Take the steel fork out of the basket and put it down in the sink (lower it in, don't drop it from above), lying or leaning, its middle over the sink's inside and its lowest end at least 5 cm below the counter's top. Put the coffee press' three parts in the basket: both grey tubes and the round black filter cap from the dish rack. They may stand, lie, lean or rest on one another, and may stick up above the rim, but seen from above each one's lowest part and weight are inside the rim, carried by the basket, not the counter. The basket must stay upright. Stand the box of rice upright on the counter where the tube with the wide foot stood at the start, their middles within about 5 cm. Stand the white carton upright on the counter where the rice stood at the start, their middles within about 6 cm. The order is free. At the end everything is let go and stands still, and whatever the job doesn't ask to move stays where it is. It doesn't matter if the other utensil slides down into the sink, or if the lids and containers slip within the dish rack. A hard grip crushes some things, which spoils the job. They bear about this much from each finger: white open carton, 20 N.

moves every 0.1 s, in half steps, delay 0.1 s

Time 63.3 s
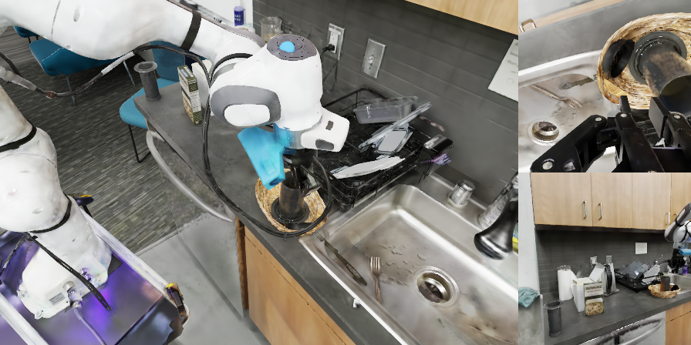C545 R520641379514599510465495594026e398540366

R353502630495504509500
R353504626495506507500
R355502622494506505500
R356498620494506505505
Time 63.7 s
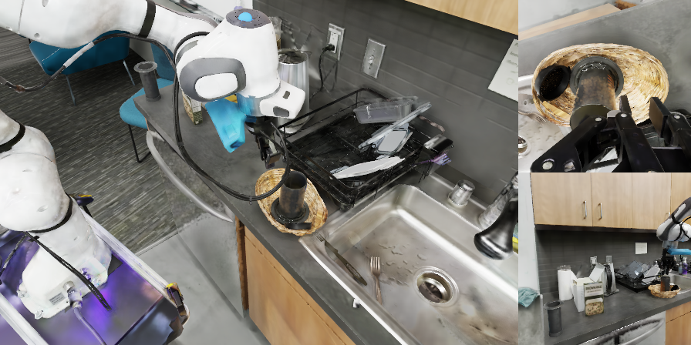C545 R501641401510599509465495593026e385539363

R358498618494506505505
R360496617494506505506
R362498617494506505500
R367498621494506505500
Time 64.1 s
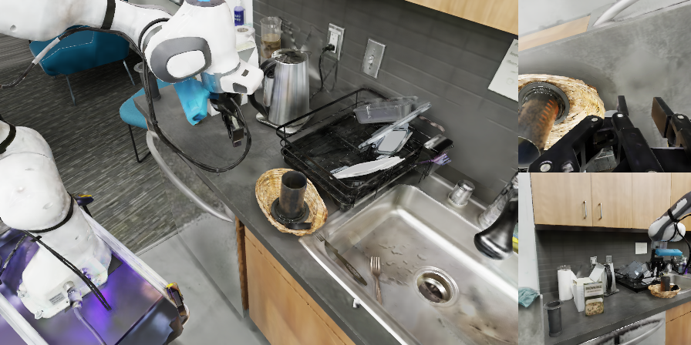C545 R481641421509599508465496594032e375539360

R369498627495506507500
R372496632497506506500
R376496636497506508500
R380498640497508508500
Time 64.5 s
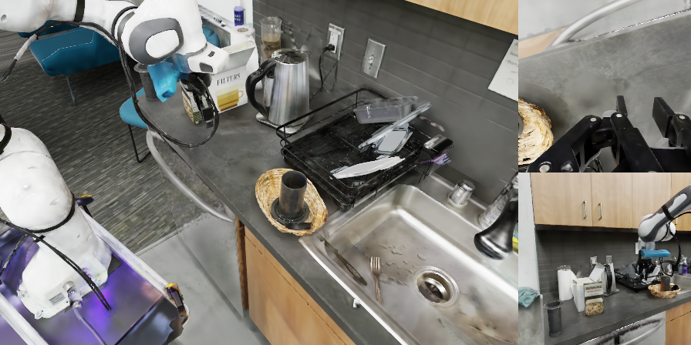C545 R461641441509599506464497593033e371540360

R385496645495508509500
R392496653495508509500
R397498662493506511500
R401500668493506513506
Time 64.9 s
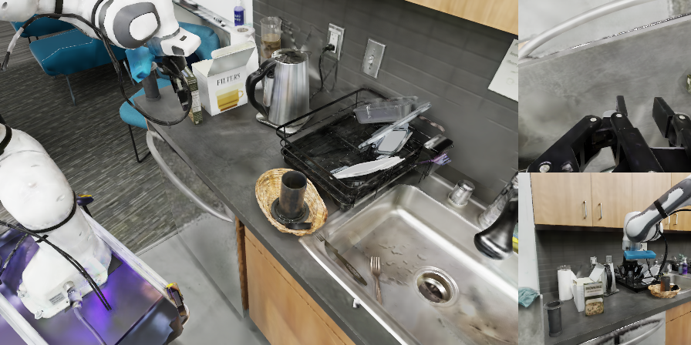C545 R444640461510599506465498594033e371540363

R404502674493506513506
R408504677493506513505
R410504677491506513500
R414506677491506511500
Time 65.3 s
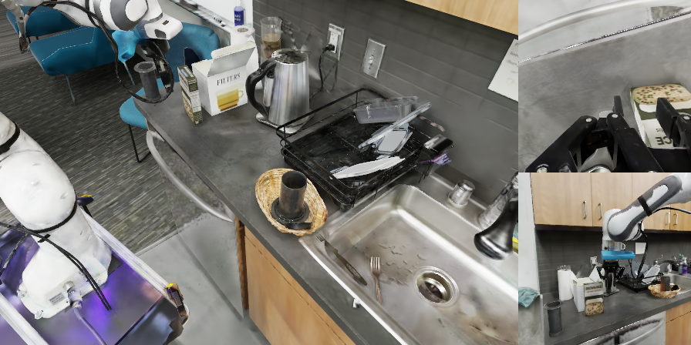C545 R428640484507600506465497594039e379539374

R414506679491506509500
R414508681489508509500
R415508683489508509500
R415512683489508509500
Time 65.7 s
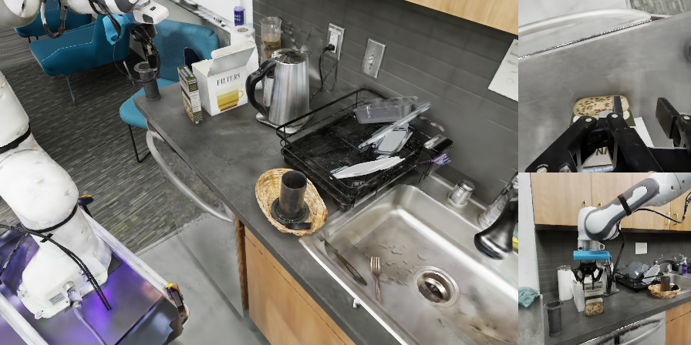C545 R413639508504600505464497593040e389542390

R417516683491508507500
R427528667491508507505
R436540651490508505505
R456546615490508503500
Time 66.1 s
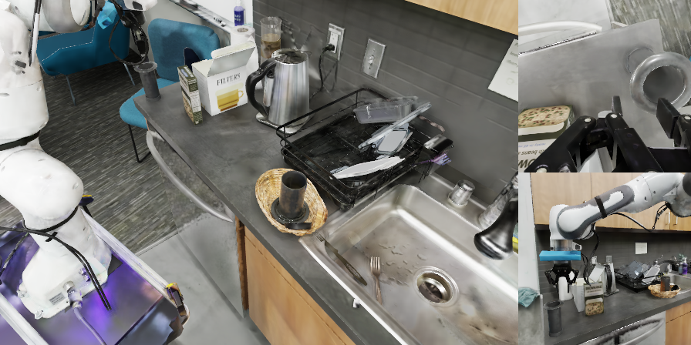C545 R399639531501600504464497593043e397551409

R474548585490510503500
R493538553490510501500
R505524530492510499500
R510514517492508497500
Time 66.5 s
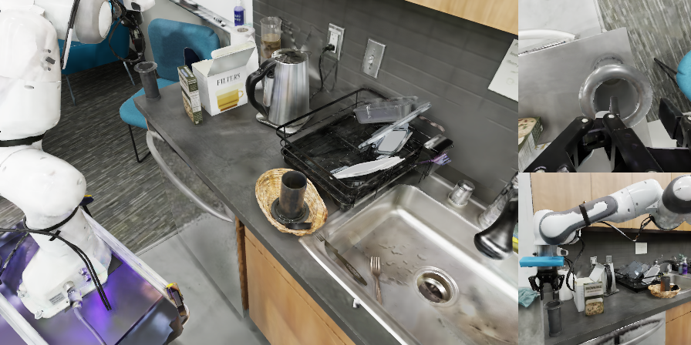C545 R393644542498600503464497593044e399559421

R509510509493508495500
R509510505493508495500
R507514505493508495500
R505514506494506497500
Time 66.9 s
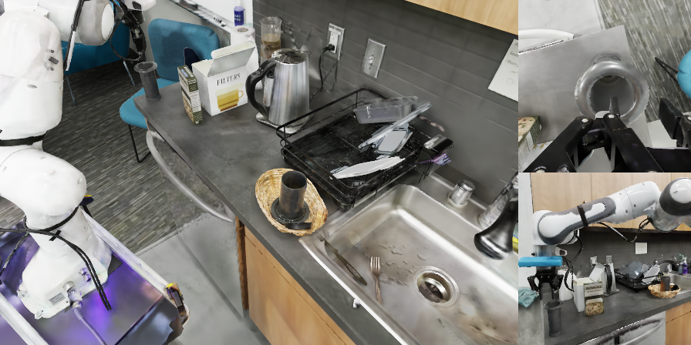C545 R394644543499600502466498594044e399561422

R503510506
R503506506
R504500504
R502496500
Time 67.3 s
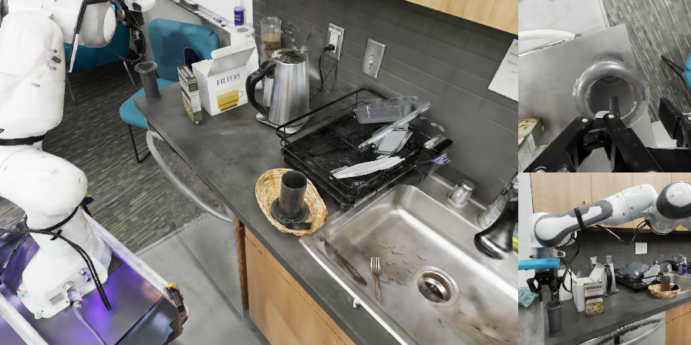C545 R394646544500600499468501595044e399563425

R502496498
R500496496
R498498496
R498498496
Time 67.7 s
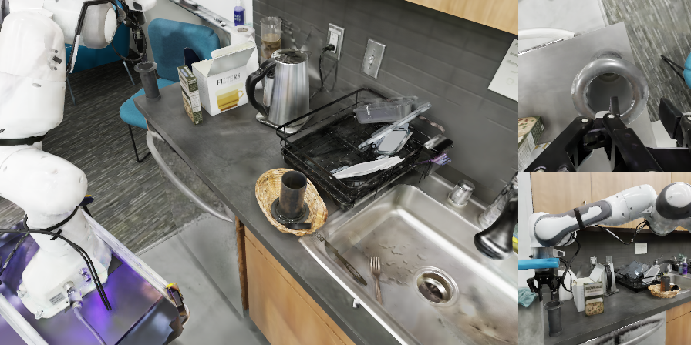C545 R395646544500600499468501595044e399563425

R498498496
R500498496
R500498496
R500498496
R496514504
R491528513
R491544513
R495558514
R499560514
R501558516
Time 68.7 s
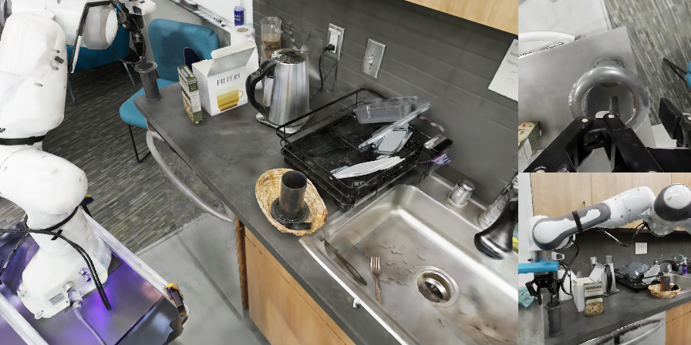C545 R393650544500600497467502594044e399565426

R501542514
R501526514
R501514512506502499500
R501510512506502499500
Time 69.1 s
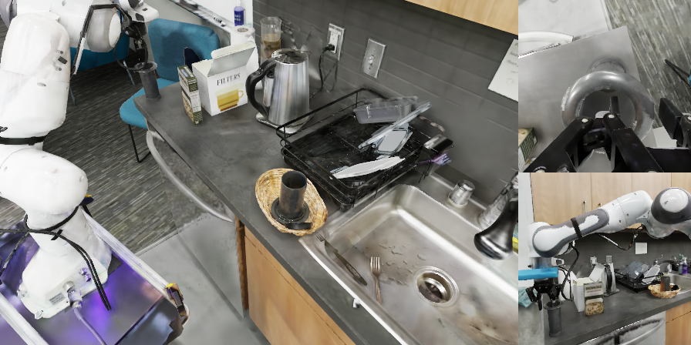C545 R393655545499600497467503594044e399566428

R501510510506502499500
R501510510
R501510506
R500506504
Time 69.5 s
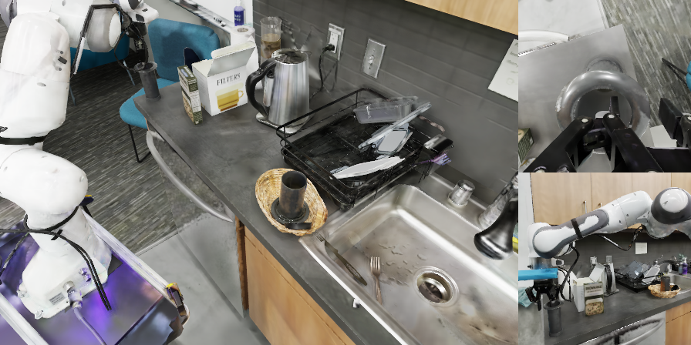C545 R393656546499600499468501595044e399566428

hold
hold
hold
hold
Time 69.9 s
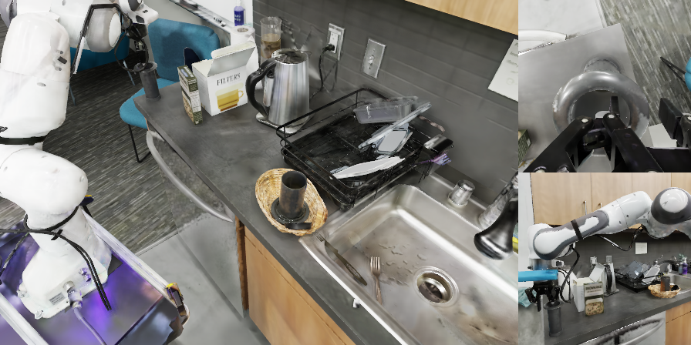C545 R393656546500600500468500595044e399566428

hold
R502498498500500500460
R502498498500500500460
R500498498500500500460
R500498498500500500467
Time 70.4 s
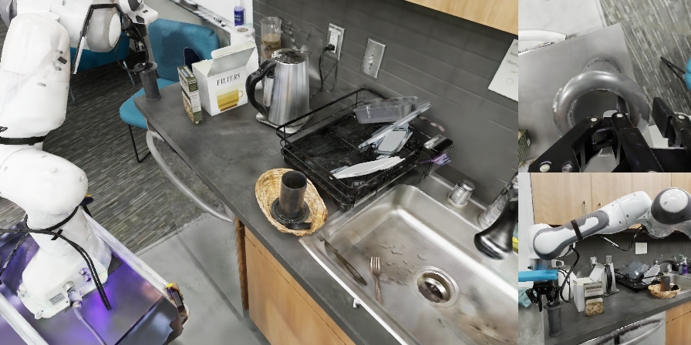C545 R393656546500600500468500595028e399566428

R500498498500500500477
R500500498500500500481
R500500498500500500481
R500500498500500500481
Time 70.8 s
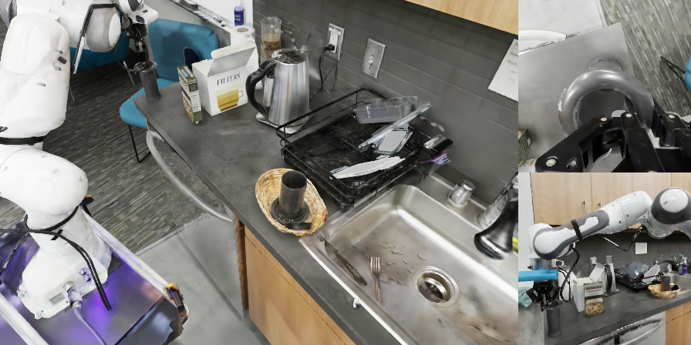C545 R394656546500600500468500595019e399566428

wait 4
R500476498
R502454496
R510436477
R518428454
R538440408
R552458369494498503490
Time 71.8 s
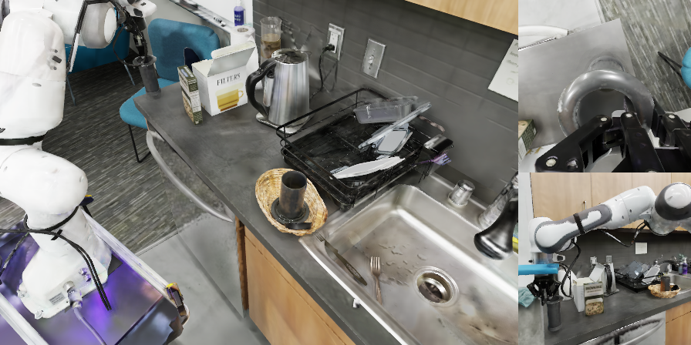C545 R395649545501600502469499595019e399562424

R565472335494496503490
R570480323
R567482315
R565482313
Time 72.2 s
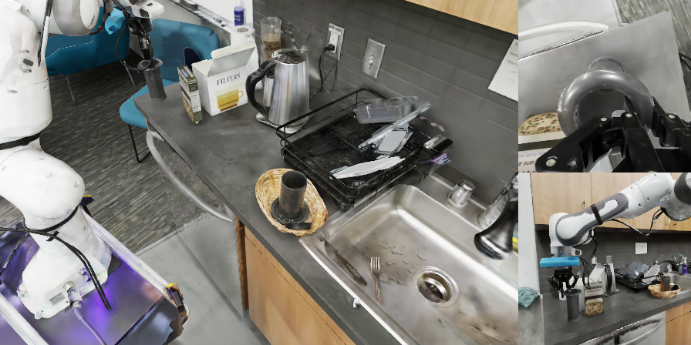C545 R406645525501600499470501595019e397551409

R563482313
R563480317504496502490
R568480325504494502490
R573478333504494500490
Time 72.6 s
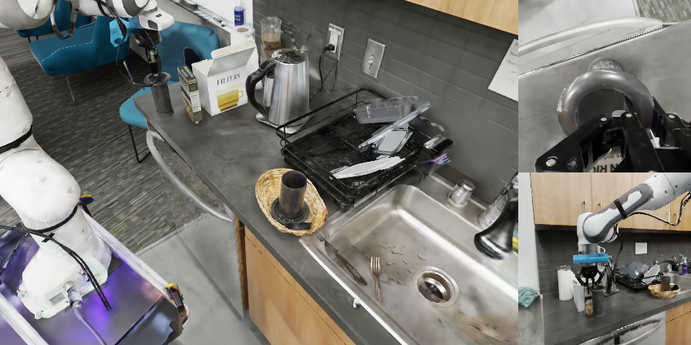C545 R418644499500600497470502595019e390542389

R582478344506494499490
R587478353506494499490
R596478365506492501490
R603478376506492501490
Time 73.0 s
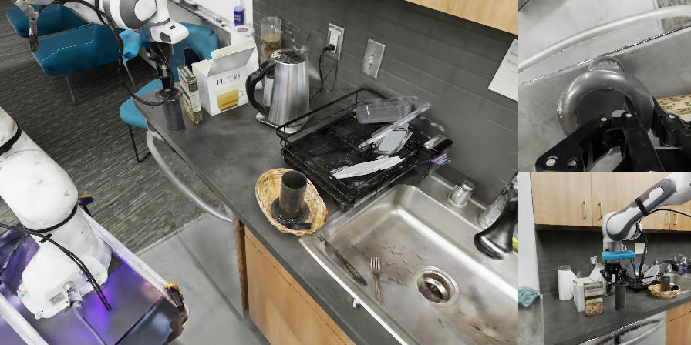C545 R432642474500600498471502596019e381539373

R612478387504492502490
R619478397504492502490
R628478408502492500490
R637478413500490500490
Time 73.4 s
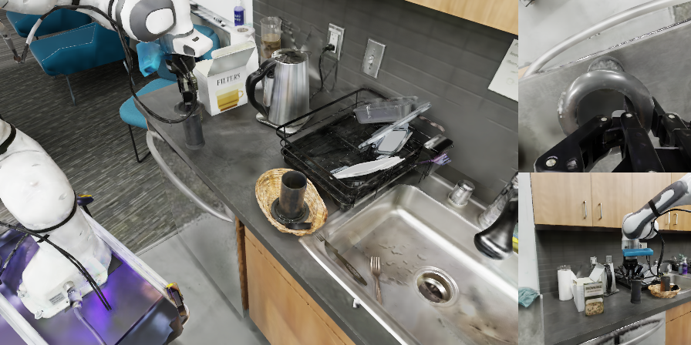C545 R451640454500600500472500596019e377539365

R645478418498490498490
R654476425498490498490
R662476431498490500490
R669478434496490500490
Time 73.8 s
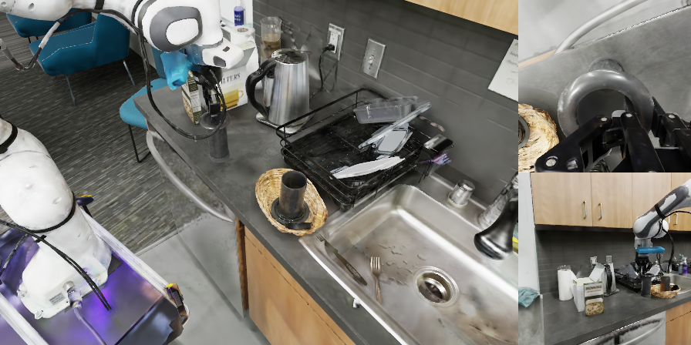C545 R470639438501600502471499596019e380539365

R671482436494490503490
R673482436494492503490
R655484443492492503490
R640484451492490505490
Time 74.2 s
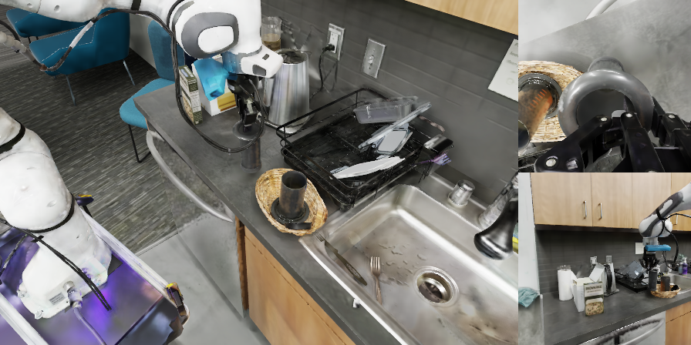C545 R493637425502600503472498596019e389539368

R607486468492490505490
R583488484494490505490
R554488499494490505490
R533490509496490504490
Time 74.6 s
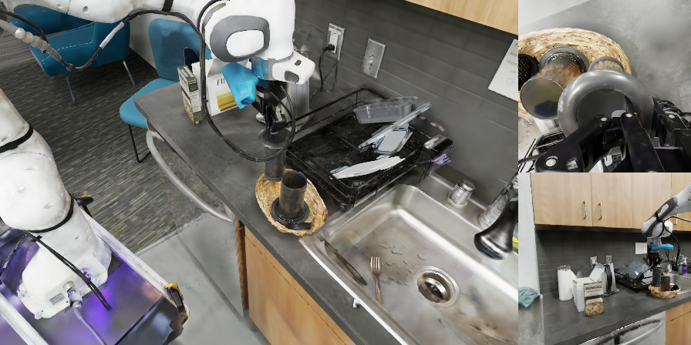C545 R507636417502600501471499596019e397540372

R521488514496492504490
R517488514496492504490
R515488513496492504490
R515490513496492504490
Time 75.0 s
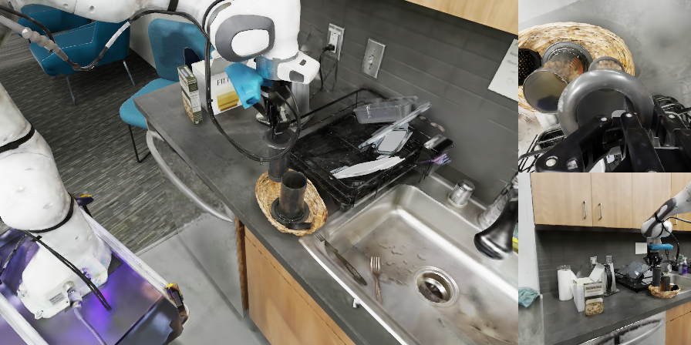C545 R508636417501600501471500596019e399540373

R517492514498492502490
R515492513
R513492507
R506494501
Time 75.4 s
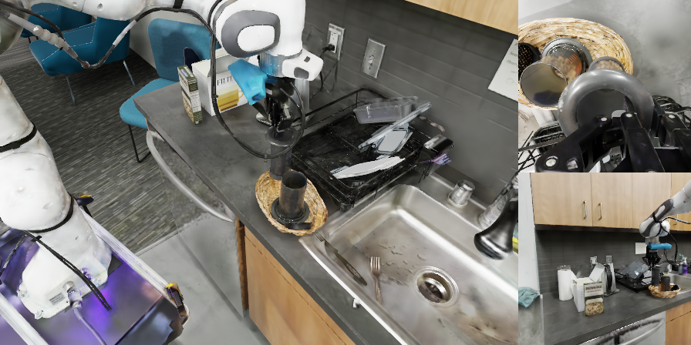C545 R510636419500600499468501595019e401541375

R502496500
R498498498
R496498500
R494500501
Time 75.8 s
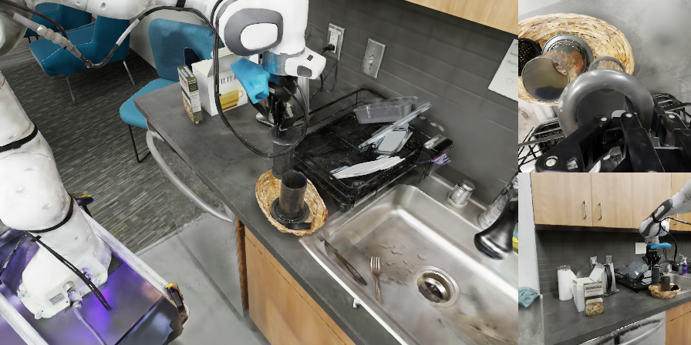C545 R511635419500600499467501594019e402541375

R494500501
R494500501
R494500501
R494500501
R494500499
R496500498
R496500498
R496526496
R497552494
R499570494
R507578493
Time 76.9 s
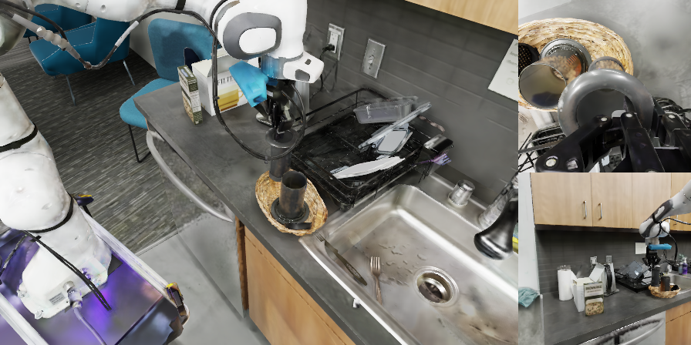C545 R509638418499600499467500595019e402541375

R512572497
R516564499
R516542502
R516526502
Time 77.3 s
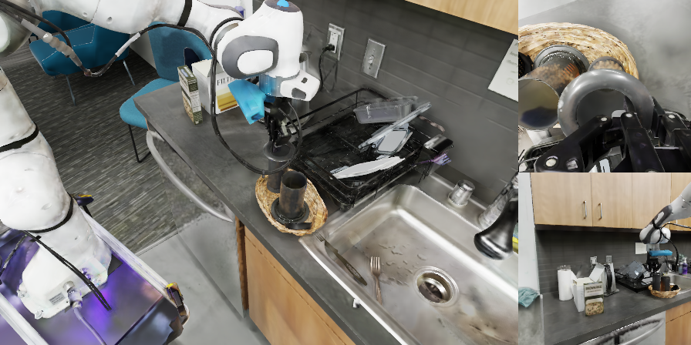C545 R508647418498600499467500595019e404541376

R516512502
R516508502
R516508502502500496524
R516508502502500496524
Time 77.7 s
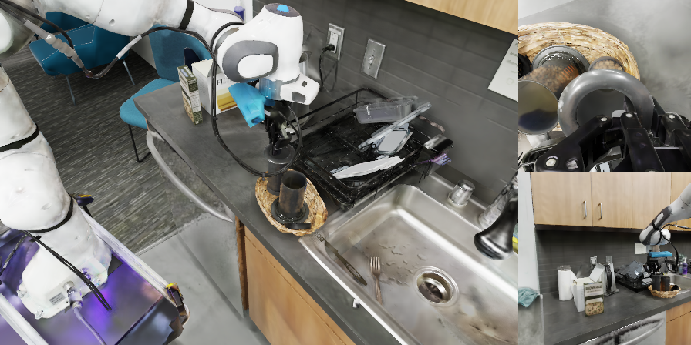C545 R509649418499600499467500595019e404542376

R514508503500500498524
R510508501500500500516
R506508501500500500507
R506504501
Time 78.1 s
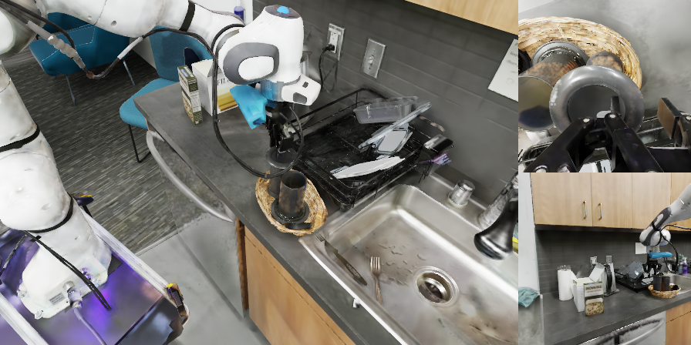C545 R510650418500600500467500595042e405542376

hold
hold
R500496502
R500496502
R500496502
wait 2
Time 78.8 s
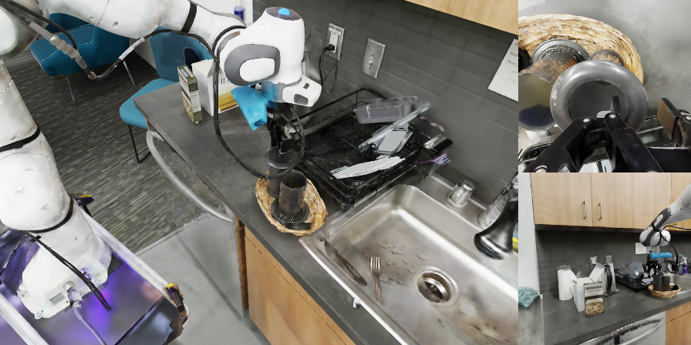C545 R511650418500600500468500595042e405542377

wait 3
R498476500498492500500
R496452500498484500500
R480420506498468502500
R463394510498454500500
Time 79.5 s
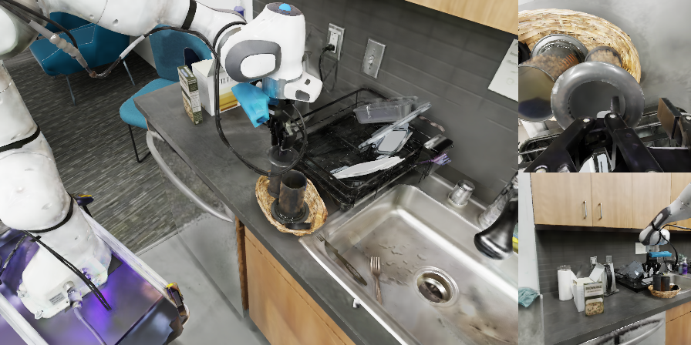C545 R511647419500600500463500593042e405542376

R424402523500446500500
R393418532500442498500
R359450543498440498500
R336476547496438498500
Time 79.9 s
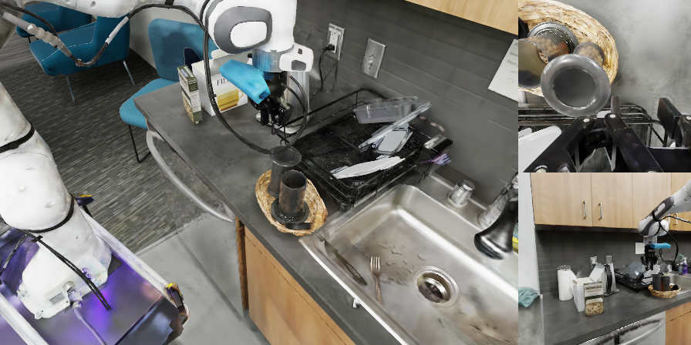C545 R503634425499600502440498580042e397540373

R324494549496438498500
R324500549496438496500
R332500554495438494500
R341500563497436494500
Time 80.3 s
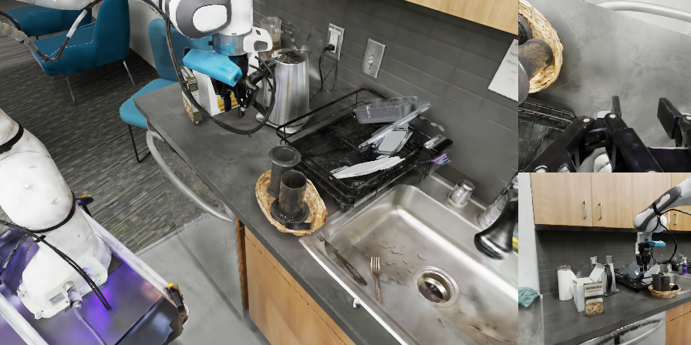C545 R480631437498600501418497557042e386539367

R359498579497434494505
R372500594498434496505
R396500614498434496505
R416502628498434498500
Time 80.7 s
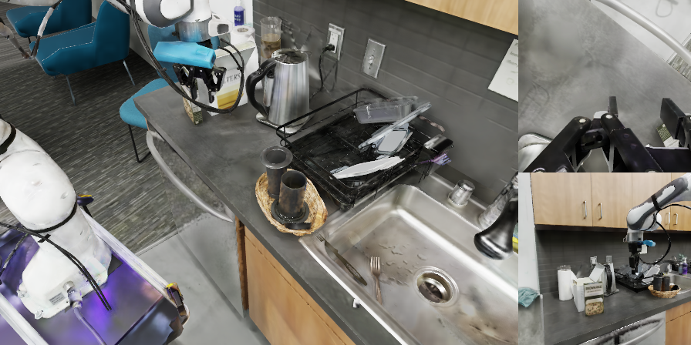C545 R458631452499600501403499525048e381539365

R443502644498436498500
R465502660498436500500
R478506669498440500500
R482510674498444500500
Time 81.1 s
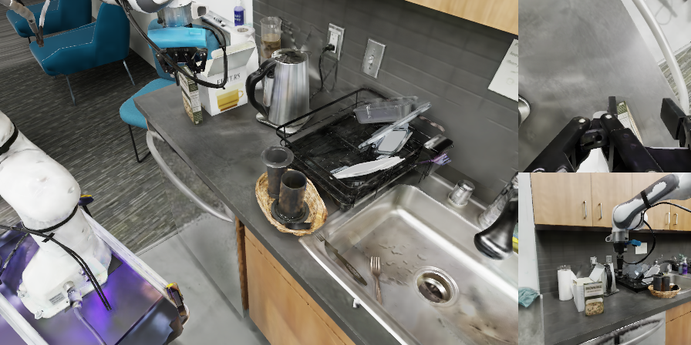C545 R446630473500600501400501492048e385539372

R482520656498448500500
R481528636496452500500
R487530598496460498500
R494528565496468496500
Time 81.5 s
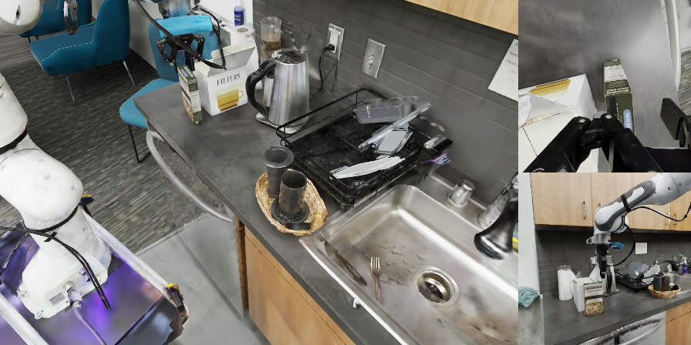C545 R441633495499600502406499466048e393541386

R503516534496480496500
R509504513497490494500
R512496503497494494500
R510494499497496494500
